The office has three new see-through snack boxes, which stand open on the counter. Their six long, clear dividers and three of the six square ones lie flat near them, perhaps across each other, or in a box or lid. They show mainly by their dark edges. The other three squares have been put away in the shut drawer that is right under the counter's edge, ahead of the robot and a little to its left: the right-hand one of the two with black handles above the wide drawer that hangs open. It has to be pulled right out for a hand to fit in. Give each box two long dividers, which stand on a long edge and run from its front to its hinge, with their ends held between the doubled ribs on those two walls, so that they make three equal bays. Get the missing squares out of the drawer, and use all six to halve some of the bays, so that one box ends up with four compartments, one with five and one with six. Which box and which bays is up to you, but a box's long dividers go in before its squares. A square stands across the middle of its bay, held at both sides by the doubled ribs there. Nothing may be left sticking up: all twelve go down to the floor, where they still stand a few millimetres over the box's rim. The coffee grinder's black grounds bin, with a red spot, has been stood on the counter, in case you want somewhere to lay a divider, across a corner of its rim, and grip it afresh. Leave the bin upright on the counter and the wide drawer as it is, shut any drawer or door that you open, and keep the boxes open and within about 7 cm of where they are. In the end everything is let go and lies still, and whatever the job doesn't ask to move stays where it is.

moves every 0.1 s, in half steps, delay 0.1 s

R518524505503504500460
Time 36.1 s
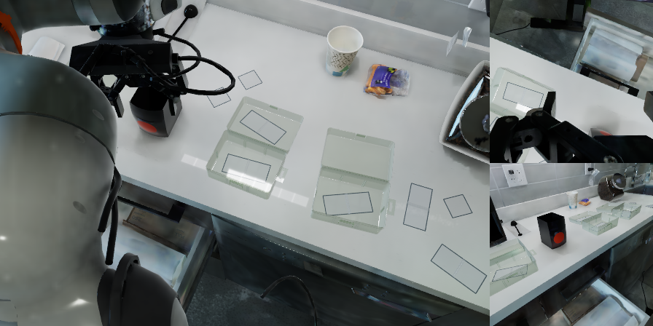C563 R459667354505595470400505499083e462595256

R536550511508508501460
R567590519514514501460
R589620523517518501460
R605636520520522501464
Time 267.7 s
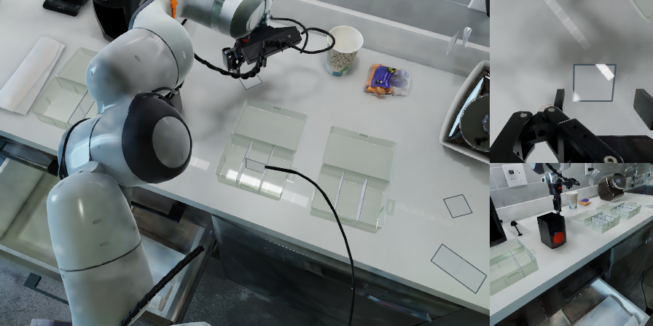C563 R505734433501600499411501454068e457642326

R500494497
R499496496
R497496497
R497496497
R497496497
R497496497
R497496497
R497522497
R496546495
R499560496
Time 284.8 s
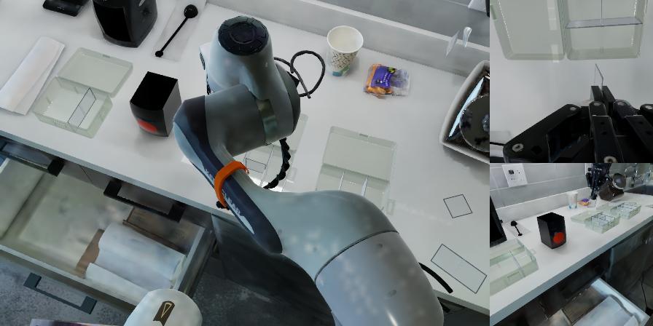C563 R492705372487598516460510409001e531632245

R484562485478482506499
R480554486484486503499
R480548486486488502499
R482544489490490501499
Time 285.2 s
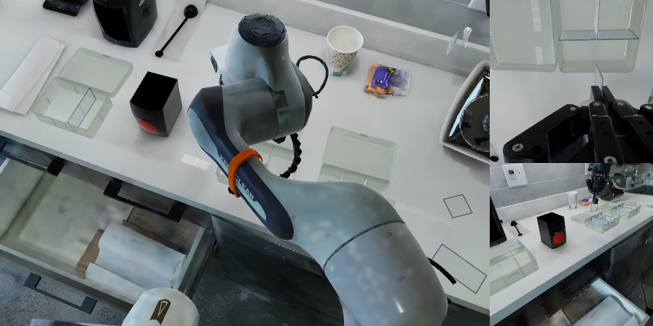C563 R493709371485598511463504407001e532634248

R484542490489490499499
R485542492490490498499e496490525
R485540492490490498499
R483540493490492498499
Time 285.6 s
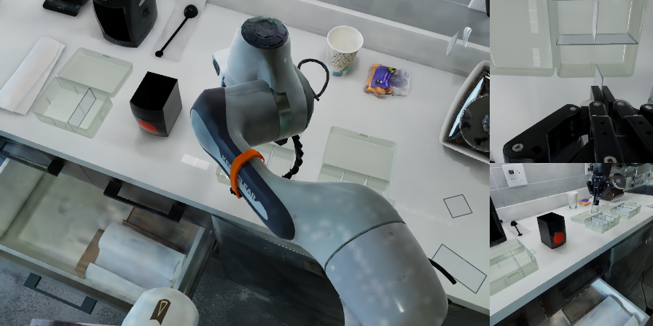C563 R494711370485598510463503407001e533634248

R483538493492492497499
R483536493492492497499
R482534495493492498499
R480534496493492498499
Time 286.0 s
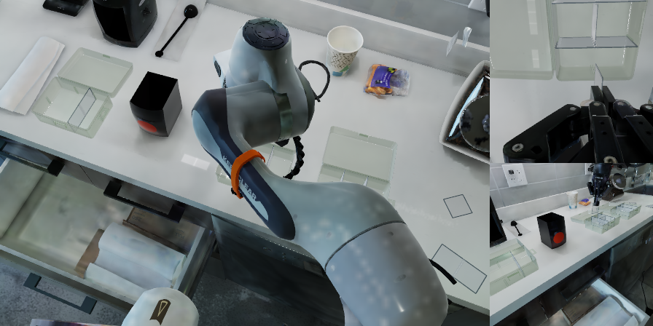C563 R494711370485599509463503407001e532634249

R479534494493492498499
R479534494493492498499
R480528496493492498499
R486518499496494498499
R493508501
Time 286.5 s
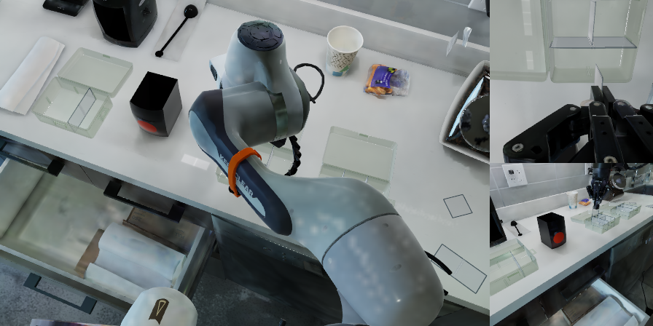C563 R492715369486599505466500406001e532633251

hold
hold
hold
hold
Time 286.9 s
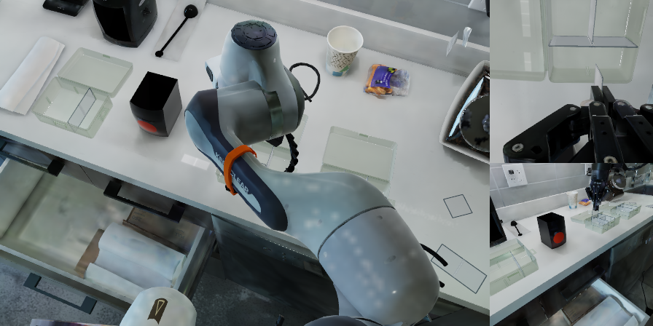C563 R492716369487599505467500406001e532632252

hold
hold
hold
hold
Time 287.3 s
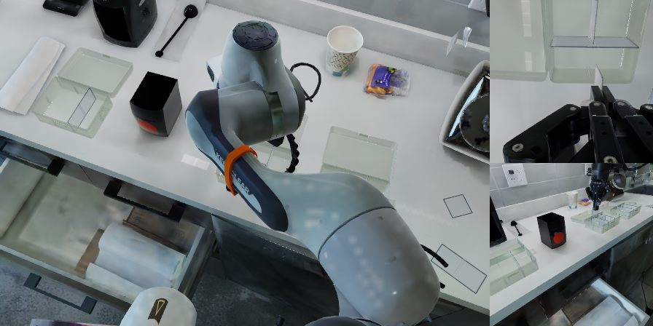C563 R492716369487599505467501406001e532632252

R499502498
R500506497
R503510497501500502499
R505512496
R506514498504500502499
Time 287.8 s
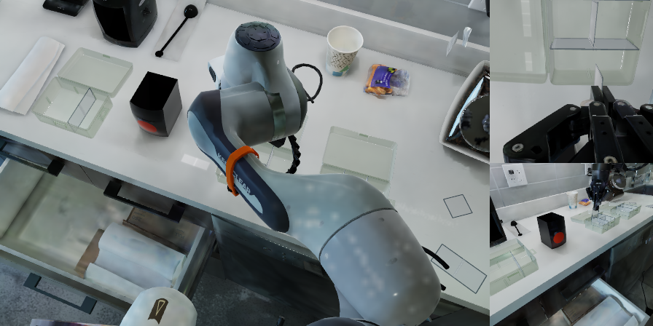C563 R493716369486599505467501406001e532633251

R505514496
R505514496
R502516496
R500514497
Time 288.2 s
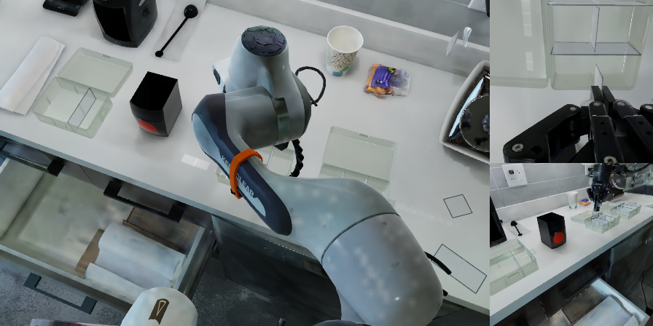C563 R494718369485599506466501406001e532633250

R500514497503500497499
R502510499
R500508500
R499506498
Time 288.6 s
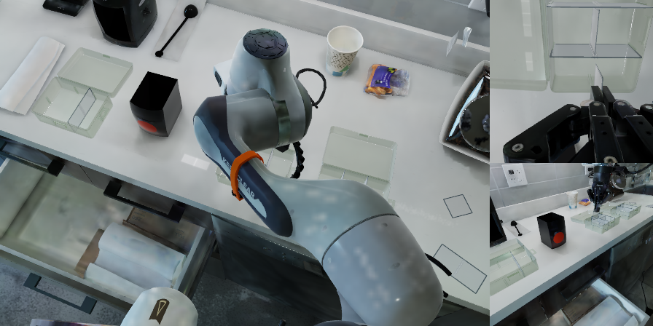C563 R495719369485599506466501406001e532633250

R499506498
R499506498
R499506498
R497504500
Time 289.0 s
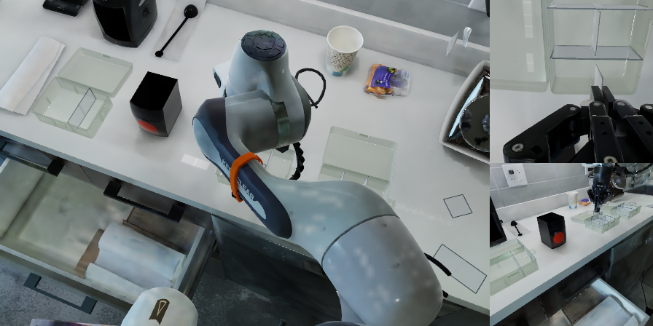C563 R495719369487599507467502406001e532633250

hold
hold
hold
hold
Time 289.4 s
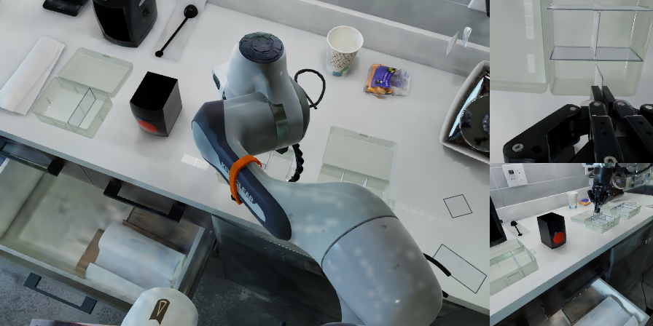C563 R495720369487599507466503406001e532633250

hold
hold
hold
R502500499
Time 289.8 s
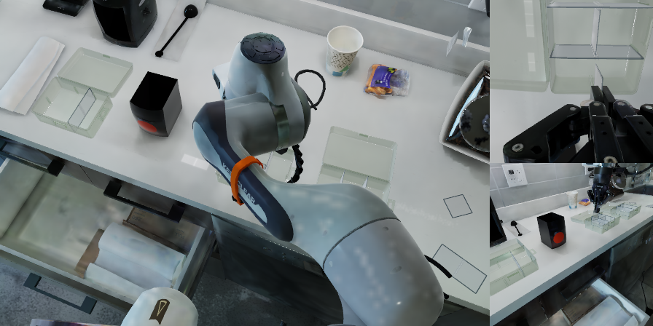C563 R494719369486599508466503406001e533634249

R506500498
R507502496500500497499
R507502496
R509502495
R509502495499500496499
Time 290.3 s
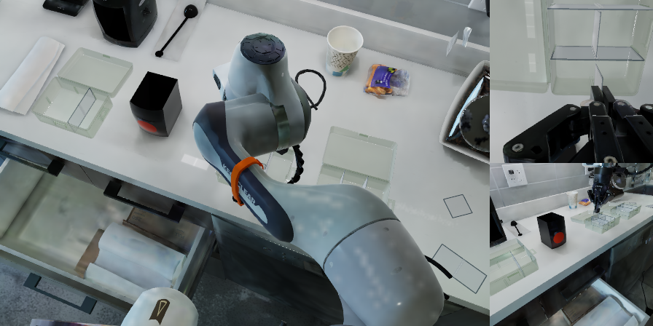C563 R495720369487599508466503406001e533634249

R509502495
R507502496
R506500495
R506500495
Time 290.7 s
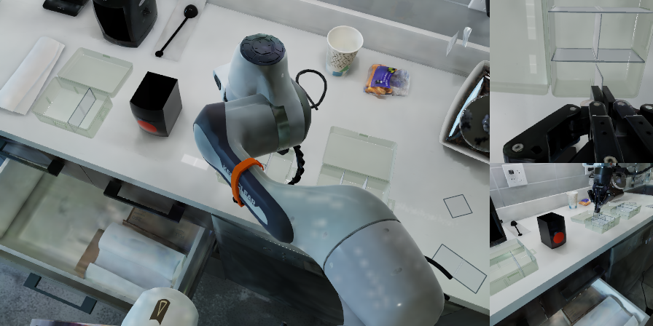C563 R496720368488599508466503406001e533634249

R506500495
R506500495
R505500496
R505500496
R503500497
R503500497
R503500497
R503500497
R503500497
R503500497
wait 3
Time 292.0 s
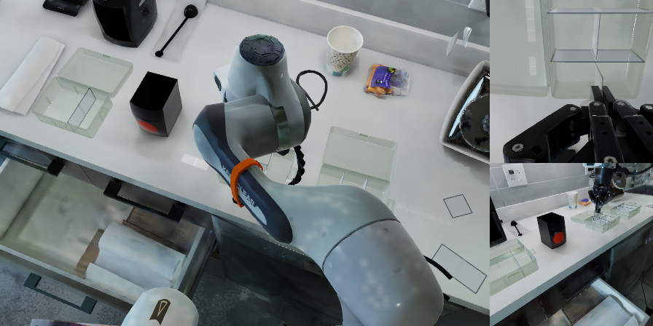C563 R496720368489599508466503406001e532633249

hold
R500498497
hold
R499498496
R500498497
hold
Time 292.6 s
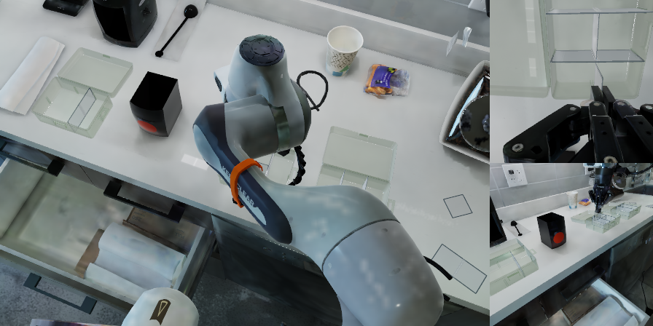C563 R497720368489599508466503406001e532633249

R502500499
R501500502
R503500500
hold
hold
R503500500
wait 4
R500500500
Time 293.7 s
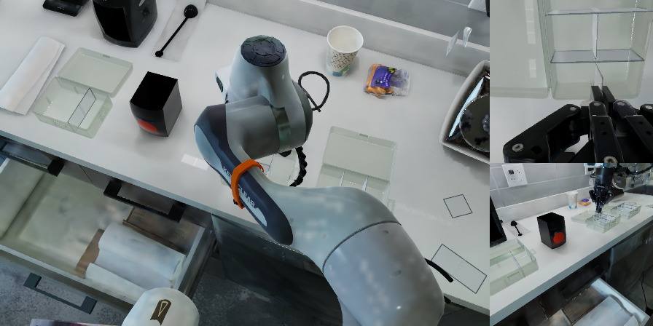C563 R497720367489599507466503406001e532633248

R502500499
R500500497
hold
R500500497
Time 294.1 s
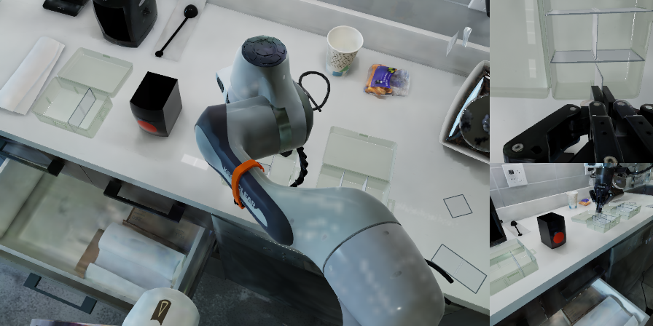C563 R498720367489599507466503406001e532633248

R499500498
R500500500
hold
R501502502
hold
R503502500
R502502499
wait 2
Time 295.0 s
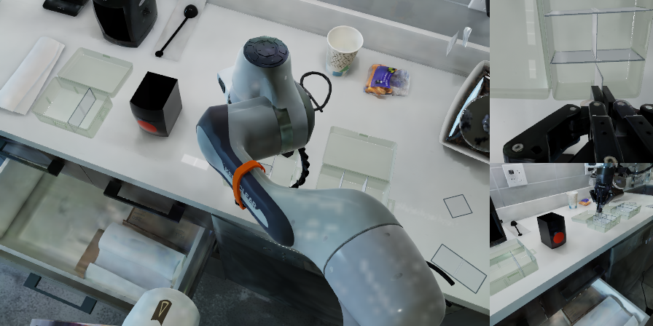C563 R498720367489599507466503406001e532633247

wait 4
R499502498
hold
R500502497
hold
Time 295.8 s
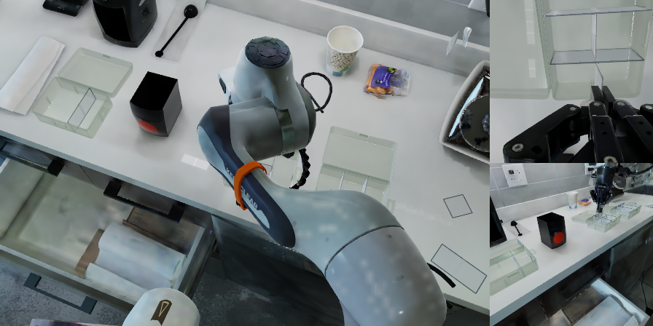C563 R498720367488599507466503406001e532634247

R502502499
hold
R503502500
R504502502
R504502502
R504502502
R504500502
R506500500
R504500499
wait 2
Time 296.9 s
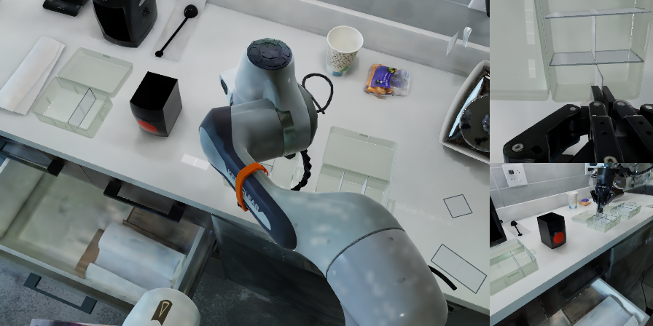C563 R499721366488599508466503406001e532634247

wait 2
R503502500499494498499
R504502499499488498499
R504504499499488498499
R503504500499490498499
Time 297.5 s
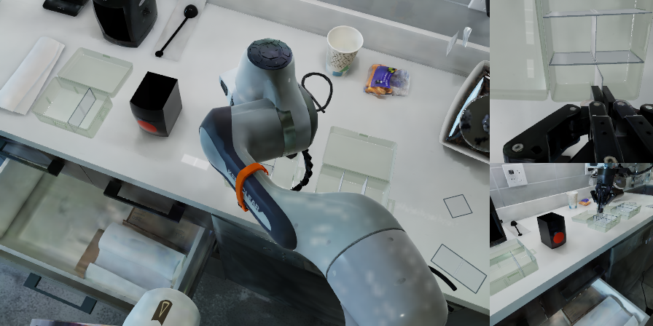C563 R499721366489599507470503405001e532634247

R501506502499494498499
R500506503
R498508504
R497510505499498498499
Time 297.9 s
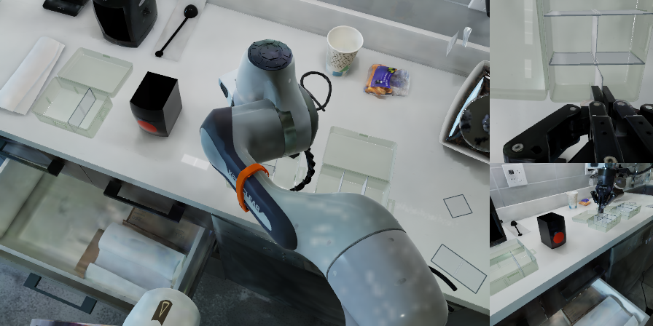C563 R500722365489599506472503404001e533634247

R494510505497500497499
R492510507
R492508507
R494506505
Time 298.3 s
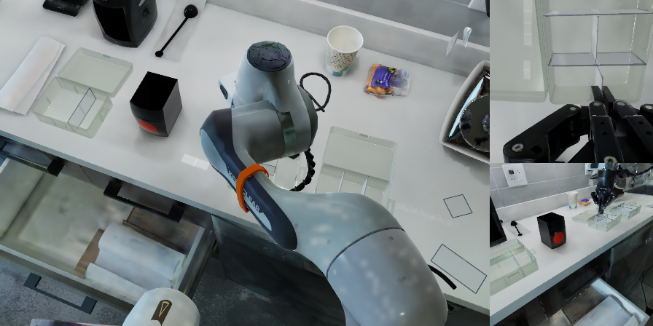C563 R500723365490599506473503404001e533634247

R495504507
R495502507
R495502507
R495502507
R495502507
R497500505
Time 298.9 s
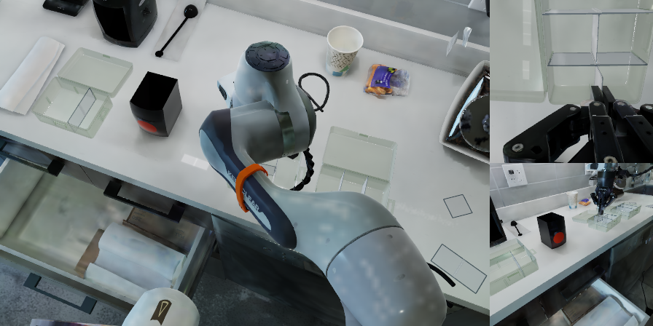C563 R499723365490599505473502404001e533635248

R500498506
R504498505
R505498503
R505498503
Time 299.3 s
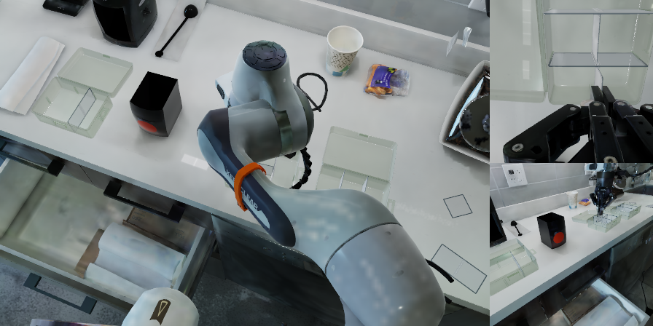C563 R499723366490599505472502404001e533635248

R504498502
hold
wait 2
R502504499500498497499
R500506497
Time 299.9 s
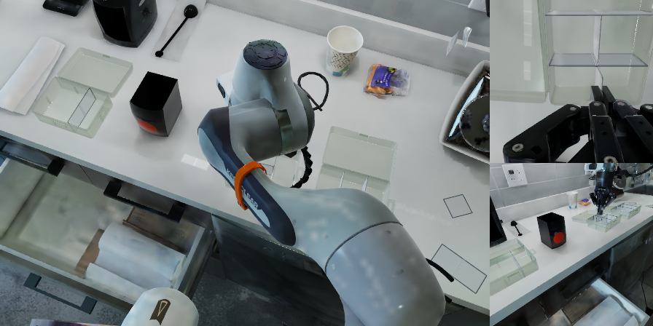C563 R499723366491599505472502404001e533634249

R500510497
R500512497
R499514498500498497499
R497516497
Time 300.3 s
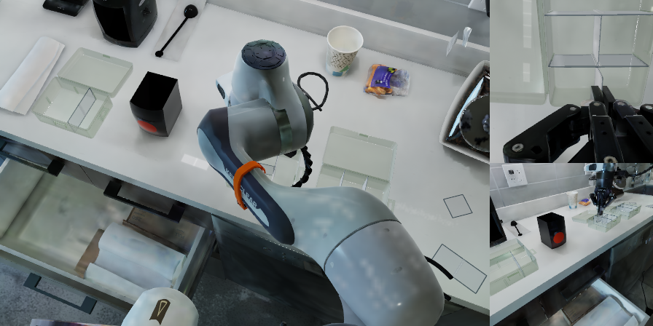C563 R500724366492600505473502404001e533634249

R496520498502498496499
R494522500500498494499
R492526499
R489526499500500494499
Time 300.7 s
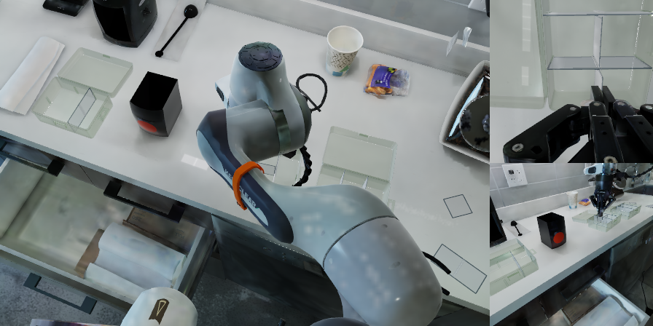C563 R500727366494600503474502404001e533634251

R489526499
R490526501502500496499
R490524501
R490520501
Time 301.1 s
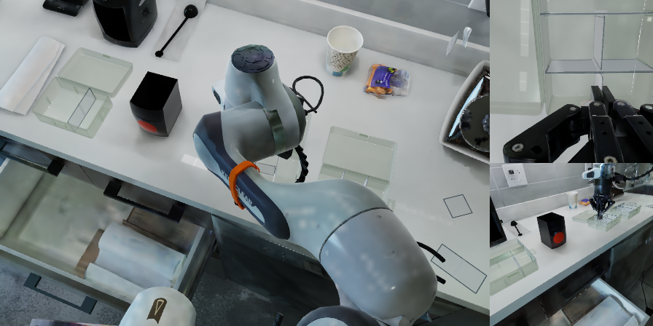C563 R500730366497600502473501404001e532633253

R489516499504500499499
R489514499
R490512498
R490510498
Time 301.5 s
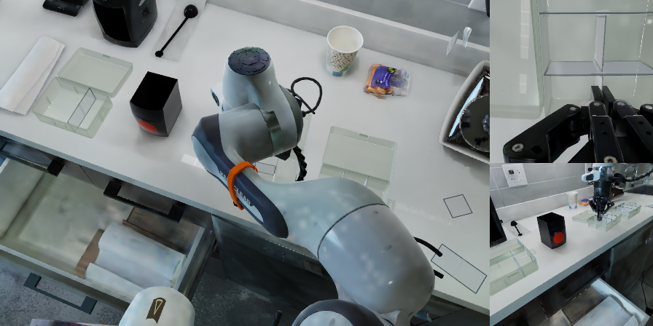C563 R500732366498600502473501404001e532633254

R490508498
R490506498
R489506499
R493504498
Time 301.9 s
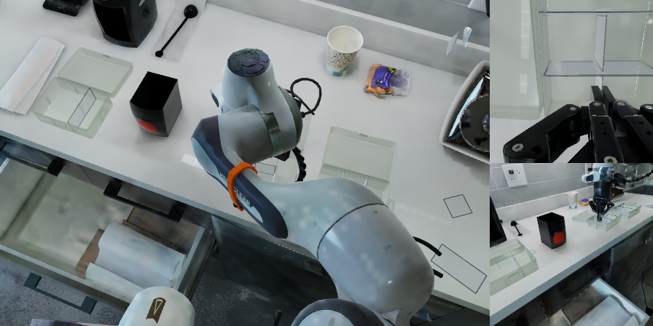C563 R499732366498600503473502404001e532633254

R495502497
hold
hold
hold
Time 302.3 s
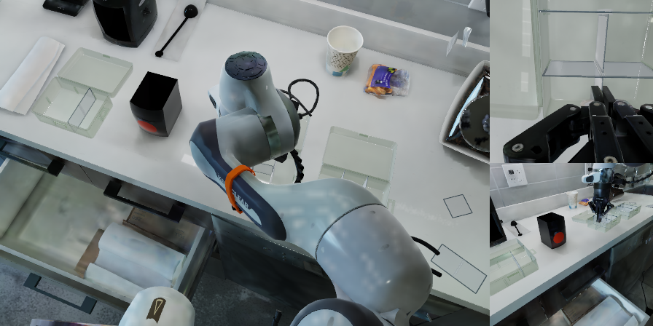C563 R498733366497600504474503404001e532633254

hold
hold
hold
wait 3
R500498500499498498521
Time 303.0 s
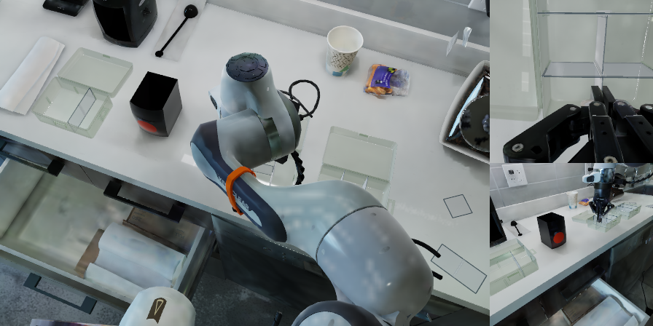C563 R498733366497600504473503404001e532633253

R500498500499498498521
R500498500499498498519
R500498500499500498510
hold
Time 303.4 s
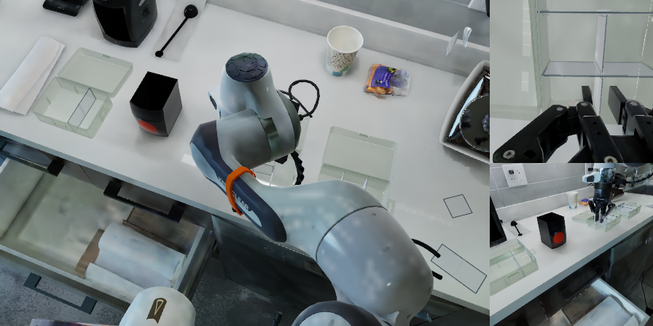C563 R498732366497600504473503404022e532633253

hold
hold
hold
hold
hold
